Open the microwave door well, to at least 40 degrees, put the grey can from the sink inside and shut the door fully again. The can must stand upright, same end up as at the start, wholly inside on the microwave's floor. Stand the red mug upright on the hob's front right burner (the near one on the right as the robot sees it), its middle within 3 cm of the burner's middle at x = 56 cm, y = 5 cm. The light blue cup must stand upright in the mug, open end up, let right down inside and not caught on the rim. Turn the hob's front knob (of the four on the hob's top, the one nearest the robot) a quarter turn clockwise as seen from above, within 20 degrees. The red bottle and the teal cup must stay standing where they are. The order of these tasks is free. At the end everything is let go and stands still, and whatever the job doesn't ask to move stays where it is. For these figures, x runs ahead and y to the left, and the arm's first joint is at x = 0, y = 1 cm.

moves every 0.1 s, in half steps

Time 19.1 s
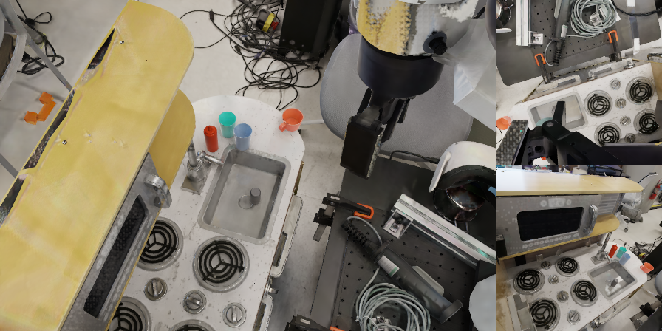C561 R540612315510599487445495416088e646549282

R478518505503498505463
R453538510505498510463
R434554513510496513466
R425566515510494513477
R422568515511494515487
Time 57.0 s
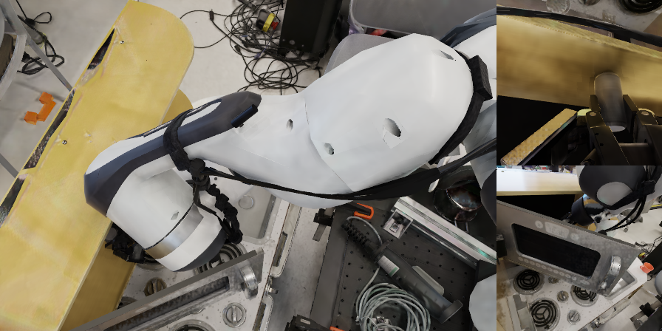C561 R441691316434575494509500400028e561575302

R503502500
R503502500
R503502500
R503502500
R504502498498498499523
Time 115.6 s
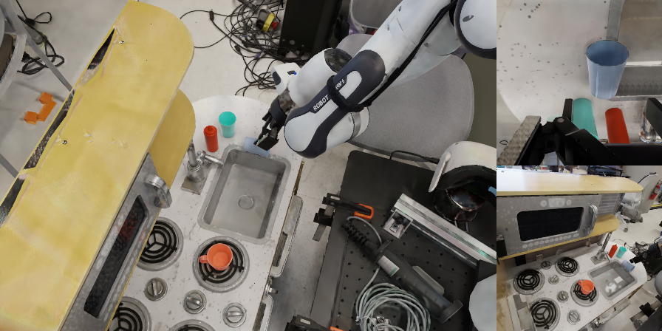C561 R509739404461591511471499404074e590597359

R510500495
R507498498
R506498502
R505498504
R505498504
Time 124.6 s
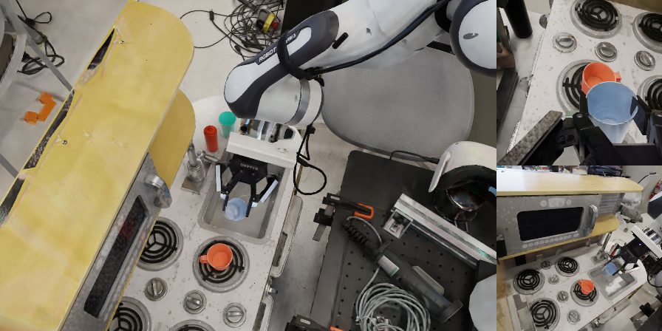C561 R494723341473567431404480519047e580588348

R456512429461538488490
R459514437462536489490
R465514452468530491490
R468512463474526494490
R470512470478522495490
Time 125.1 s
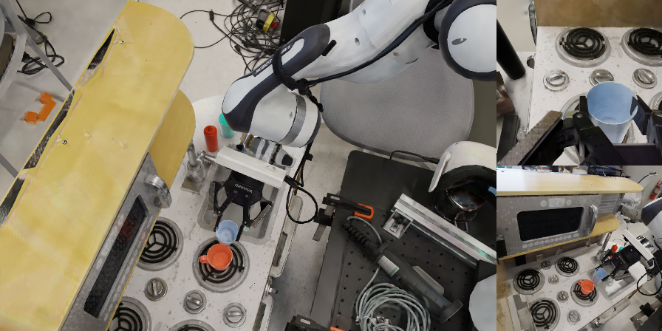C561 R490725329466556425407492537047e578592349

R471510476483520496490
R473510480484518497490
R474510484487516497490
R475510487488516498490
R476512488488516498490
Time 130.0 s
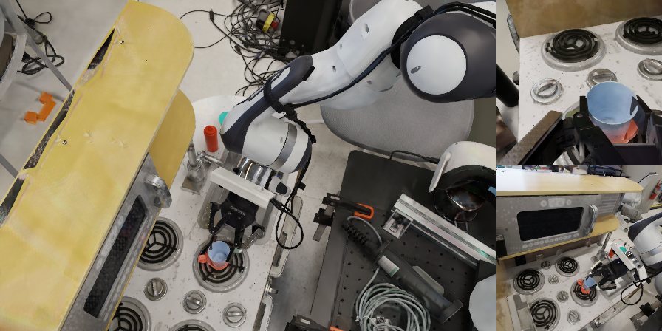C561 R486739323459547422412504548047e574608353

hold
hold
hold
hold
hold
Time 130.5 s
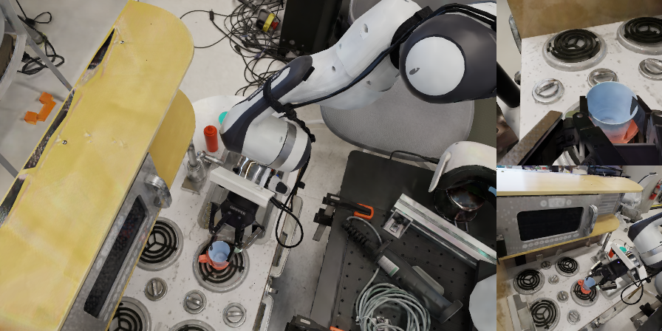C561 R486740323460546421412505548047e574609353

hold
hold
R500498500500500500540
R500498500500500500540
R500498500500500500540
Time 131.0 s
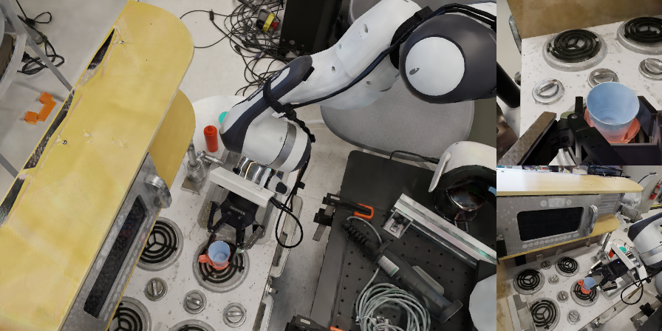C561 R486740323460546421412505548060e573609353

R500498500500500500533
R500498500500500500523
R500498500500500500513
hold
hold
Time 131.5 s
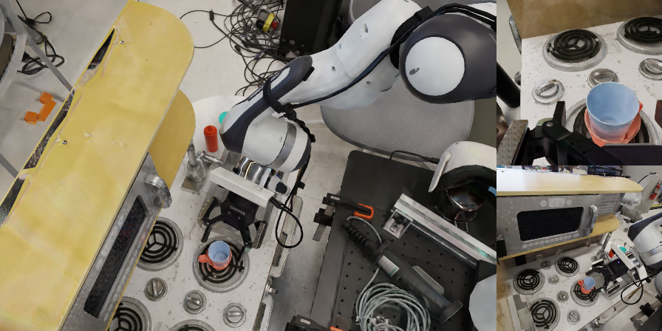C561 R486739323460546421412505548088e574608353

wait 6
R514486514
R528474529
R545442549
R561412562
R574384570
R583366570
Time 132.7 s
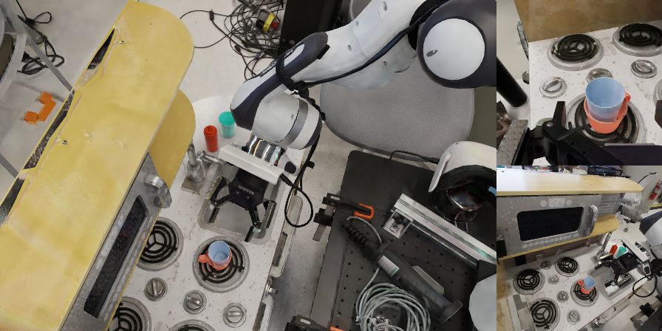C561 R491729333459545421412505548088e578602354

R568398544
R550436518
R532472493
R521494481
R515502482
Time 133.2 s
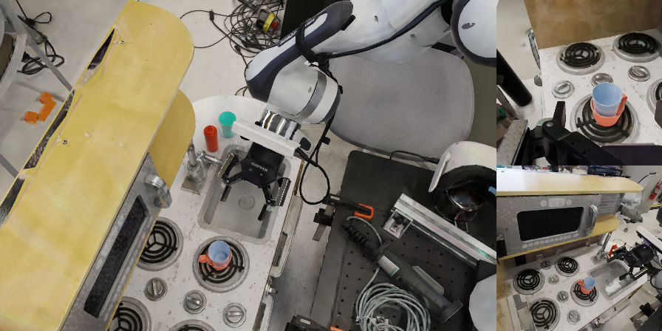C561 R497719338459546421412506548088e584591353

R513502488
R510500495
R506498500
R502498504
R500498506
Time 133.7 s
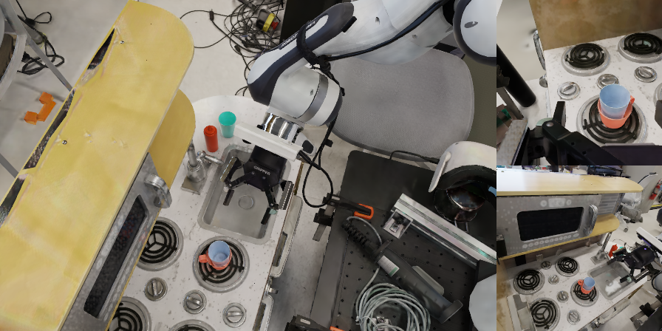C561 R499718337460546420412506547088e584591352

R499502504
R500504503
R499504502
hold
hold
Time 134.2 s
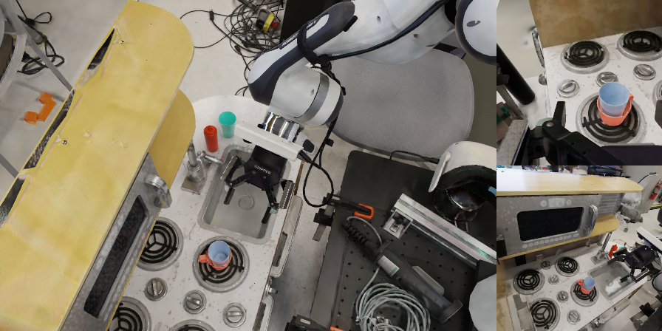C561 R499719337460547421412506548088e585590352

hold
hold
hold
hold
hold
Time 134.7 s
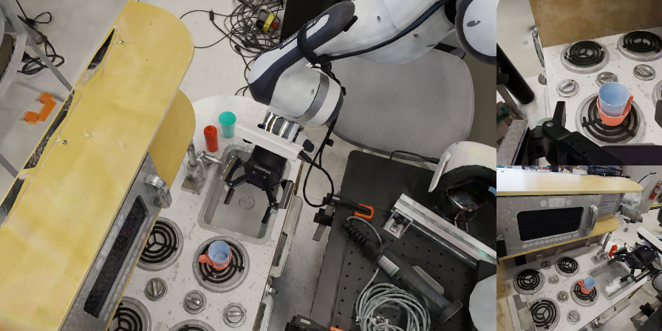C561 R499719337460547421412505548088e585590352

hold
hold
hold
hold
hold
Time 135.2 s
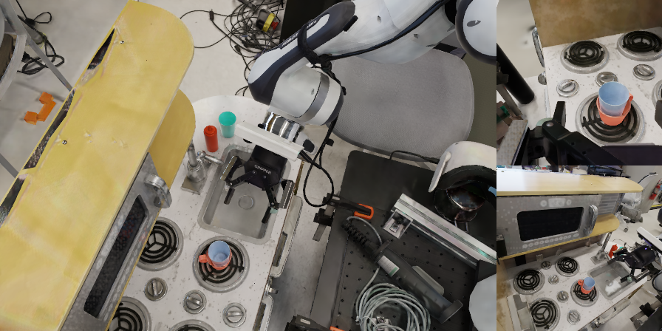C561 R499719337460547421412505548088e585590352

hold
hold
hold
hold
hold
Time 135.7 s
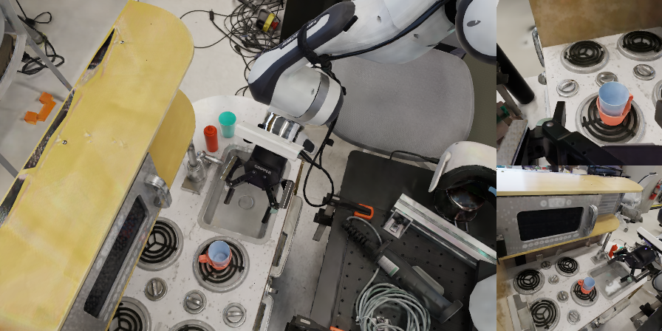C561 R499719337460547421412505548088e585590352

done
